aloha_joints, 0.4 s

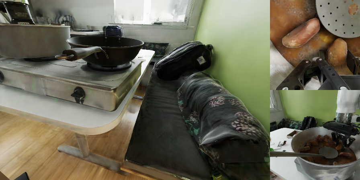R joints 17 4 16 -137 -4 142 127, 420 274 178, 1 0 -100, 100 -1 1, 42. Camera 259 -478 287, 71 50 -50, 60 -80 5
[0.295, 0.076, 0.284, -2.384, -0.076, 2.478, 2.209, 0.47]

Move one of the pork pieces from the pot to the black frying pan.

[0.293, 0.069, 0.285, -2.383, -0.063, 2.461, 2.197, 0.00]
